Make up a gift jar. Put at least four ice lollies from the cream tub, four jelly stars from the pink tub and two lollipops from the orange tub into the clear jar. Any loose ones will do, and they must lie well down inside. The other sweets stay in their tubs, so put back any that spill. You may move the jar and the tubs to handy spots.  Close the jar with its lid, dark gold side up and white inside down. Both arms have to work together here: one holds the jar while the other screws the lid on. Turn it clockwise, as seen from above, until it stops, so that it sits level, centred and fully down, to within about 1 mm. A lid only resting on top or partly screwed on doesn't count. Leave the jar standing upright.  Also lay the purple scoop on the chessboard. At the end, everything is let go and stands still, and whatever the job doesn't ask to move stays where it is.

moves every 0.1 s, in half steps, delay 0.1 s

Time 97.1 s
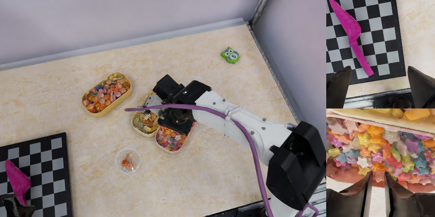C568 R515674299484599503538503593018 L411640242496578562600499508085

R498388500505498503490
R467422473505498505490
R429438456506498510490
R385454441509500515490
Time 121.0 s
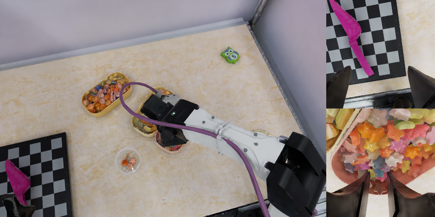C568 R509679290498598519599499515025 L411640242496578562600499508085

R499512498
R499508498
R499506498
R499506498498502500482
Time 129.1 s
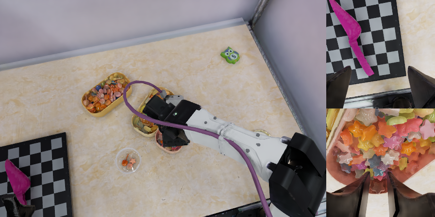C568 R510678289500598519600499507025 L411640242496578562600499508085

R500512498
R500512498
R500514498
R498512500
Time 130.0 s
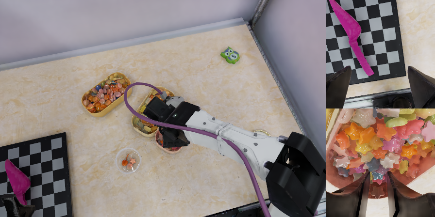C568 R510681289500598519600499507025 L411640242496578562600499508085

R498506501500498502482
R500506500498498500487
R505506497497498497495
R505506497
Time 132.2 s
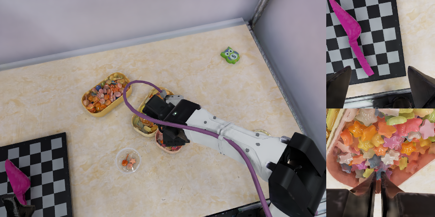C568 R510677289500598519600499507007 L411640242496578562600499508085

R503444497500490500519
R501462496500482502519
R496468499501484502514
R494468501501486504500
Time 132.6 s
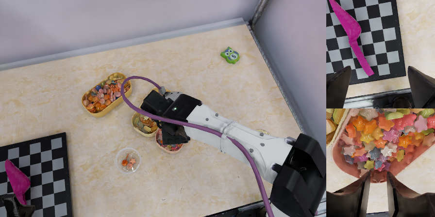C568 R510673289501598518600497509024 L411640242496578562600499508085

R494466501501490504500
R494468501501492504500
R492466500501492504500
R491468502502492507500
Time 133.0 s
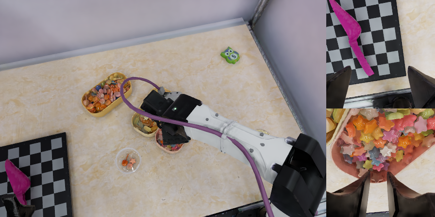C568 R510673289501598518599497511025 L411640242496578562600499508085

R492470500502494507500
R497478497501496504500
R497480497
R494482499
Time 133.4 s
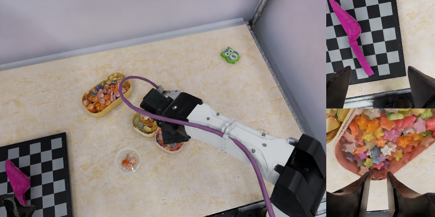C568 R510671290501598518599497513025 L411640242496578562600499508085

R494488499
R497498497
R499502498
R499504498
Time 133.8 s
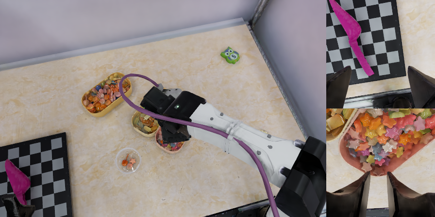C568 R509669290498598519599499514025 L411640242496578562600499508085

R500504500
R500504500
hold
R500504500
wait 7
R501500504500488500492
R502498509500474500492
R502492519500446500494
R501484531500422500500
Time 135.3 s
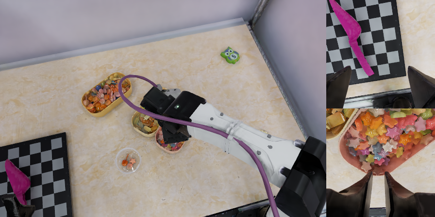C568 R509669289498598518598499519018 L411640242496578562600499508085

R500478543500404502500
R498476549501394502500
R502486544499388498500
R505494536497384495500
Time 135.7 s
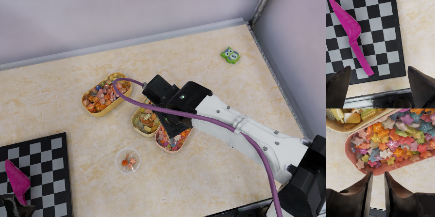C568 R509663296487598518583500556017 L411640242496578562600499508085

R506496532495382495500
R509494531495382495500
R508492533495380495500
R508492533495380495500
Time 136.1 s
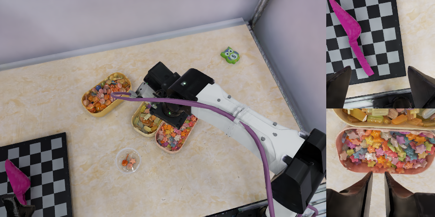C568 R509660302481598510543499590017 L411640242496578562600499508085

R508510525493392494500
R510528517493404496500
R509558504491432496500
R504580499490456498500
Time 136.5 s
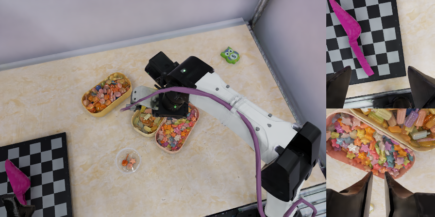C568 R510660307480598501497498600017 L411640242496578562600499508085

R503572497490476498500
R501558496492488500500
R496536501493492502500
R496526499495496503500
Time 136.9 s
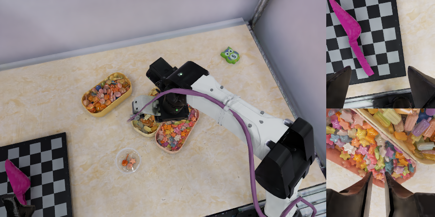C568 R511666307482598497484500599017 L411640242496578562600499508085

R499524496494496501500
R501524496492498500500
R503522495492498500500
R503520495494498499500
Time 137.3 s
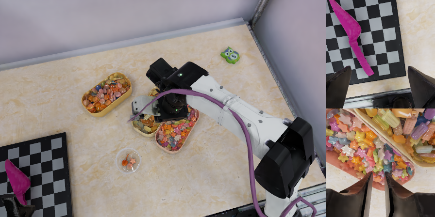C568 R510667307481598497483500599017 L411640242496578562600499508085

R503512497
R499504498
hold
hold
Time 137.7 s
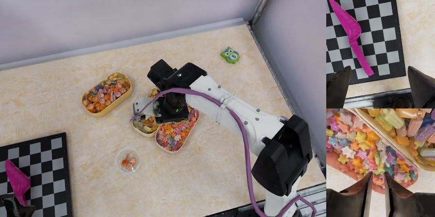C568 R511669307481598494482503598017 L411640242496578562600499508085

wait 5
R499500498500496500500
R498504493500494500500
R498510493500494500500
R499516494
R499520494
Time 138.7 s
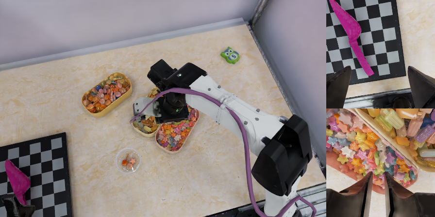C568 R511670307481598494481502598017 L411640242496578562600499508085

R499522494
R499522496
R499524496
R499526494
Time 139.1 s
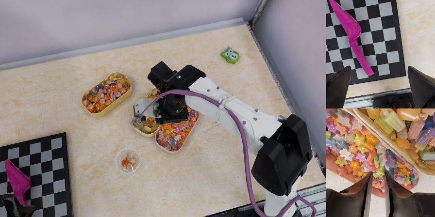C568 R511672307481598494481502598017 L411640242496578562600499508085

R499528494
R499528494
R499522494
R499516496
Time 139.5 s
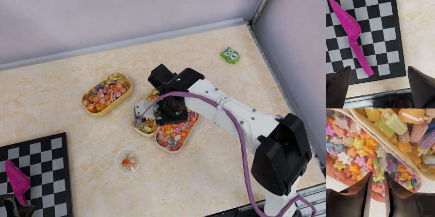C568 R511674307481598494481502598017 L411640242496578562600499508085

R499510496
R501508494
R501508494
R501508494
R501508494
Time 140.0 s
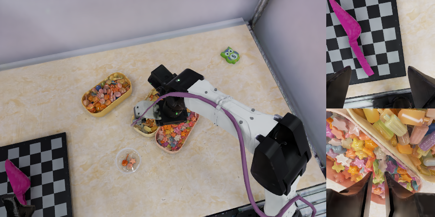C568 R511675307481598494481502598017 L411640242496578562600499508085

R501506494
R499504496
hold
hold
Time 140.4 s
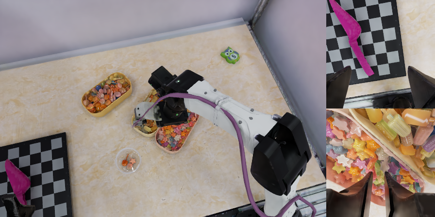C568 R511676306482598494480503598017 L411640242496578562600499508085

hold
R499504498
R499510498
R499514498
R500516500
R500512502
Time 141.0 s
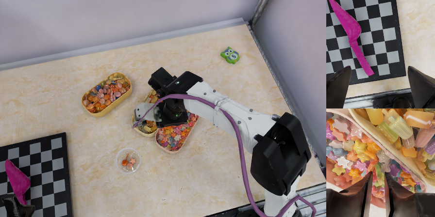C568 R511677306482598494480503598017 L411640242496578562600499508085

R500508502
R498504501
hold
R500502502500500500482
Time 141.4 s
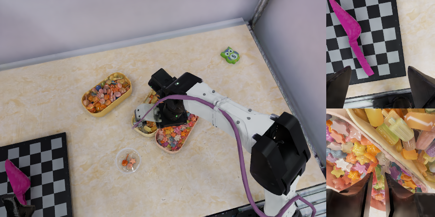C568 R511678306482598494480503598017 L411640242496578562600499508085

R500502502500500500482
R500502500500500500491
R500500500500500500494
R500500500500500500494
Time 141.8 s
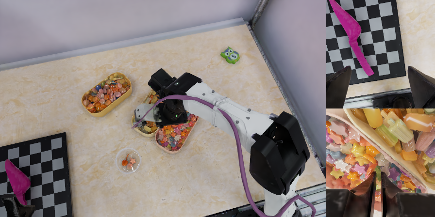C568 R511679306481598494480503598007 L411640242496578562600499508085

R500500500500500500494
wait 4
R500494500
R500488500
R500460500
R500432500
R500394502
R500368502
R503384495
R510410486
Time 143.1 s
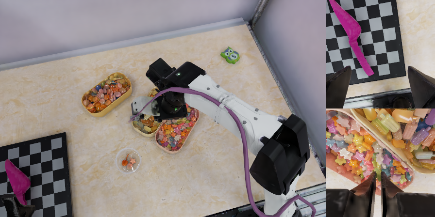C568 R509667308480598495480500598007 L411640242496578562600499508085

R477446451494514499494
R440460425495530503494
R400472403498544508494
R379472396501556513494
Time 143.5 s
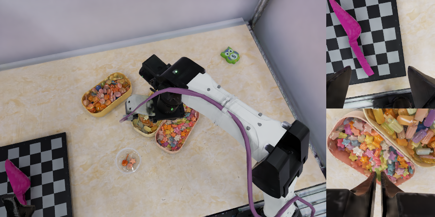C568 R504660302480598494483503599007 L411640242496578562600499508085

R375474407506566516494
R377476420508574516494
R378478429508578516494
R370480433508578518494
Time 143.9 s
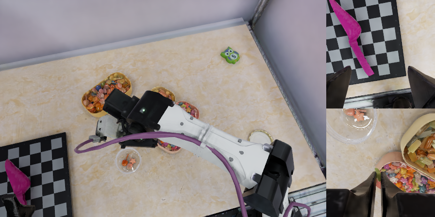C568 R485660282476597497504504600007 L411640242496578562600499508085

R397502458508566516494
R429524480509552513494
R465518508508538508494
R484508525509530506494
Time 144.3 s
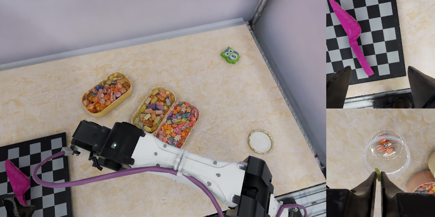C568 R470662270471596503525504597006 L411640242496578562600499508085

R493498529509522504494
R496494526509516504494
R500494525508514502494
R501494523508512502494
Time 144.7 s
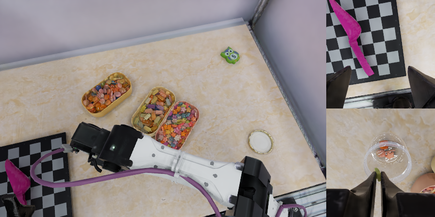C568 R469664271470595506531504595006 L411640242496578562600499508085

R501492521508510502494
R500492516506508501494
R501494513
R502494509
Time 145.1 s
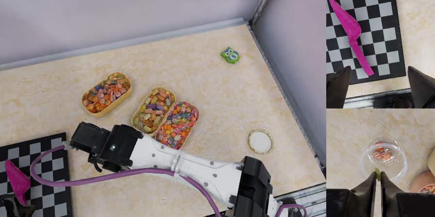C568 R469664272470595510535501594006 L411640242496578562600499508085

R501494504
R500494500
R499494498
R499494498
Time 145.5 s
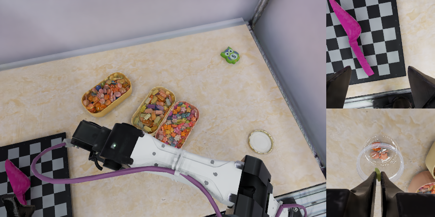C568 R469664273471595511536500593006 L411640242496578562600499508085

R499494498
R499494498
R499494498
R499494498
R499494498
R499496498
R499496498
R499496498
R498496500
R498496500
R499496498
R498510500
R500524500
R500538502
R504546501
R501540502
R499526504
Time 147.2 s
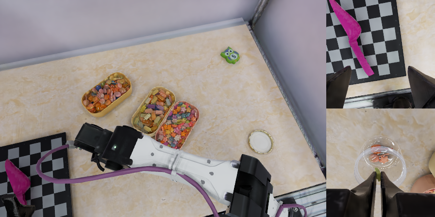C568 R470669273472595511536500593006 L411640242496578562600499508085

R499520506
R499518506
R503522505
R505524505
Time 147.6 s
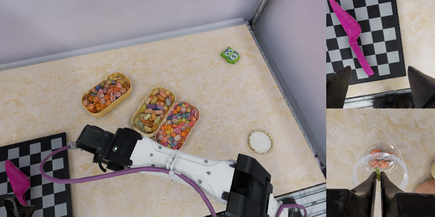C568 R469672273471595511536500593006 L411640242496578562600499508085

R505524505
R505524505
R505520505500500500514
R507516504500500500508
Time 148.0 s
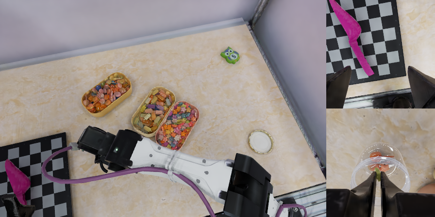C568 R469674273470595511536500593006 L411640242496578562600499508085

R505510505500500500507
R507508506
R507506504
R507506504
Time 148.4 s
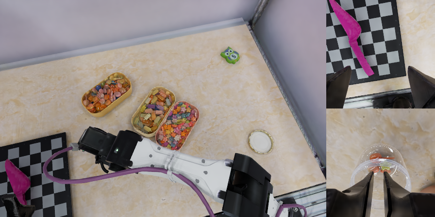C568 R469675274470595511536500593014 L411640242496578562600499508085

R507506504
R505504503
hold
hold
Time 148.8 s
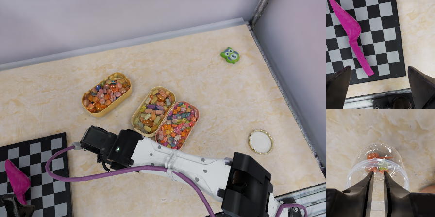C568 R470676274471595511537500593014 L411640242496578562600499508085

R499496498
R499496498
R500496498
hold
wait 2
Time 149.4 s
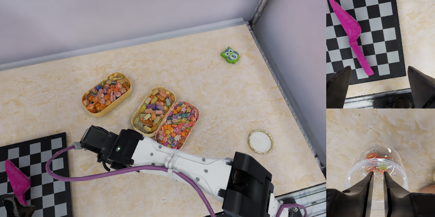C568 R470676274470595511536500593014 L411640242496578562600499508085

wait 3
R500486498
R500470498
R500430498
R498390500
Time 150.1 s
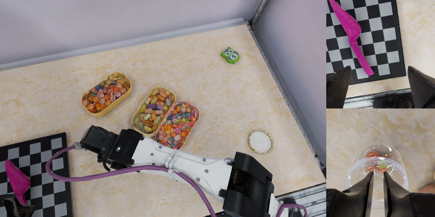C568 R470675274471595511536500593014 L411640242496578562600499508085

R493386502
R502412499
R550458523494514490511
R585484550491526485511
